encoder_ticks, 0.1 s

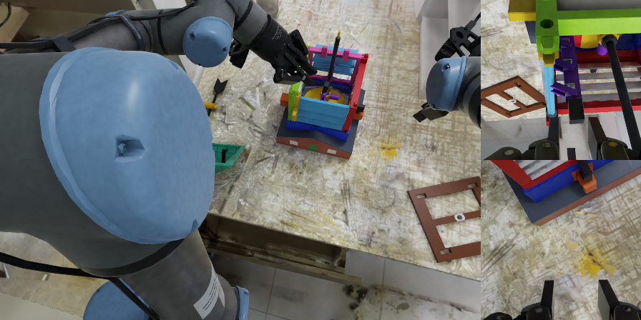R joints -82 -107 -111 -50 110 -51, 541 -228 231, -1 34 -94, 86 -48 -18, 33. L joints -81 -108 -107 -65 48 -73, 563 35 283, -1 -68 -73, 100 -7 5, 23. Camera 91 7 885, 36 21 -91, 23 -96 -13
1112,834,781,1483,3300,1464,33,1129,822,836,1305,2595,1222,23

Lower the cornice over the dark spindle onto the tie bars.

1096,831,771,1483,3305,1416,33,1131,837,830,1310,2602,1224,23
